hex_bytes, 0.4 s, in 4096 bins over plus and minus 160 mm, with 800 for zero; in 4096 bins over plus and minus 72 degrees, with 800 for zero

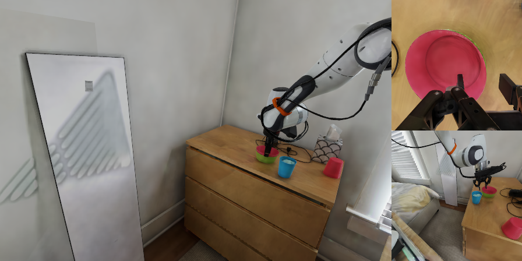R 399 446 909, 10 97 22, -35 24 -91, 50. Camera 516, 2 36 93, 100 -7 0

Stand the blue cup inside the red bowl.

8EC9235F884AA6E6C6000
